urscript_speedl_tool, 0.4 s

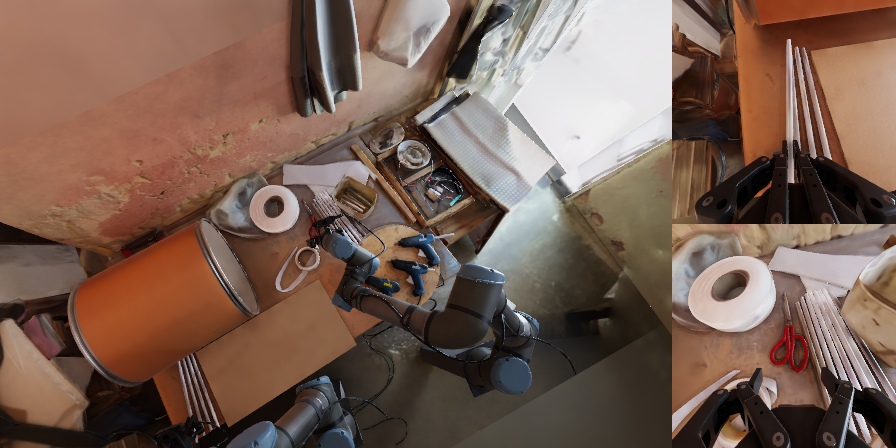R -55 1337 362, -25 88 41, 92 8 39, 88. L -521 1359 -330, -15 91 39, 93 0 36, 11. Camera 1400, 0 96 29, 100 0 0

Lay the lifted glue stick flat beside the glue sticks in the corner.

speedl(in_tool([0.000, -0.003, 0.002, -0.01, 0.01, 0.00]), a=5) # right
rq_move(0) # right
speedl(in_tool([-0.001, -0.006, -0.002, 0.00, 0.00, 0.00]), a=5) # left
rq_move(255) # left
